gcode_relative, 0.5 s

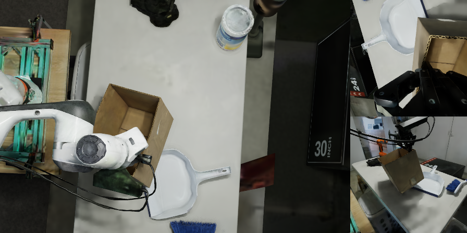R 503 -213 273, 26 -5 -96, -95 16 -27, 5. Camera 602 -199 1563, 0 9 -100, 100 6 1

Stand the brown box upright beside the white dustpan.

G91 G1 X-12.9 Y-57.1 Z-22.3 A1.0 B5.9 C11.8 S0.0
